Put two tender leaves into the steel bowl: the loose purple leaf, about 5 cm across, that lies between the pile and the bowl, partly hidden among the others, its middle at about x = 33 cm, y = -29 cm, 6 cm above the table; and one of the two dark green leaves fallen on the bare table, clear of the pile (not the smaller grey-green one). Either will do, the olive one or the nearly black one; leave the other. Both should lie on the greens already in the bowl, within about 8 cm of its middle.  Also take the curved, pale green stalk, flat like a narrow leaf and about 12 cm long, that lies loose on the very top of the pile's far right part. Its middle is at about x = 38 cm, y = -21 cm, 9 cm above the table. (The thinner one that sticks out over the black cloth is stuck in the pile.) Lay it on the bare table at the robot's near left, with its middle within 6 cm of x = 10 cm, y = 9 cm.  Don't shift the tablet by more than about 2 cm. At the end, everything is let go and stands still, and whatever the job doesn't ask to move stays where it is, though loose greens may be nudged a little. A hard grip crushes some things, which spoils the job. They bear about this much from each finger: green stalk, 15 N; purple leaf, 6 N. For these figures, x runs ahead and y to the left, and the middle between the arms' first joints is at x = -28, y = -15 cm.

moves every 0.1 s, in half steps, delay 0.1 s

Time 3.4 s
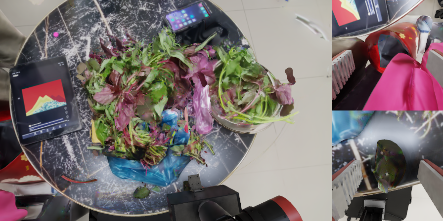C574 R520657239496599513599502514054e558608174 L397622259499595531507531405071e416484220

hold
hold
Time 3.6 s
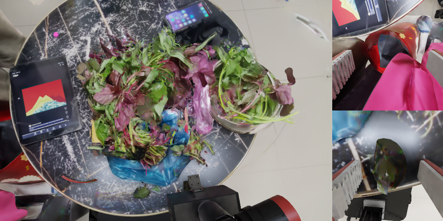C574 R520658239496599513599502514054e558608174 L397622259499595531507531405071e416484220

R500506500
R500512500
R500508500498500501476
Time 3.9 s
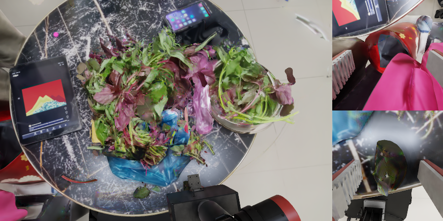C574 R520658240496599513599502514054e558609174 L397622259499595531507531405071e416484220

R500502500498500501476
R501500502500500500485
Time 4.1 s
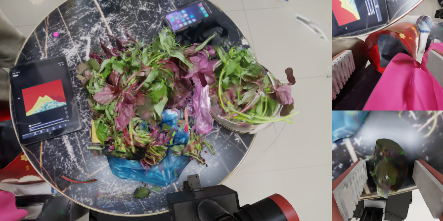C574 R520659239496599512599503514039e558609174 L397622259499595531507531405071e416484220

R500500500500500500495
hold
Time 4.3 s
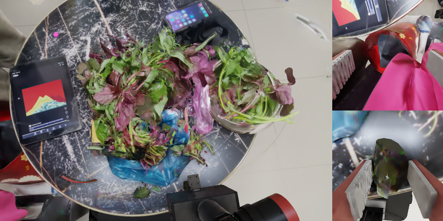C574 R520659239495599512599503514033e558609174 L397622259499595531507531405071e416484220

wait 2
R502480504500500500506
R504460505
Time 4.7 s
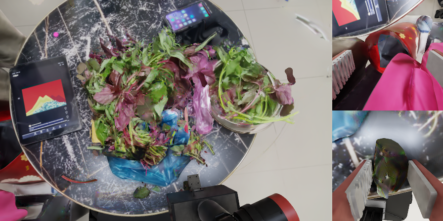C574 R520658239496599512599503514033e558609174 L397622259499595531507531405071e416484220

R503454507
R503454507
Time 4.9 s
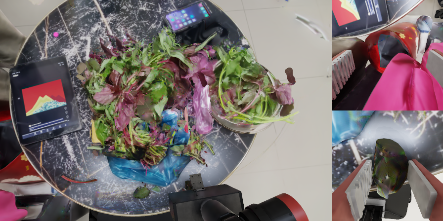C574 R521654240496599512599503514033e557608176 L397622259499595531507531405071e416484220

R502474504
R501494502
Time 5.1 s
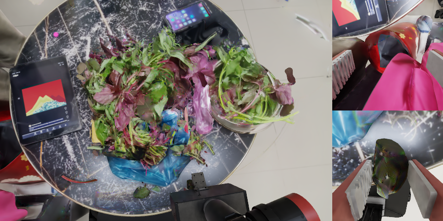C574 R521650241496599512599503514033e556607178 L397622259499595531507531405071e416484220

hold
hold
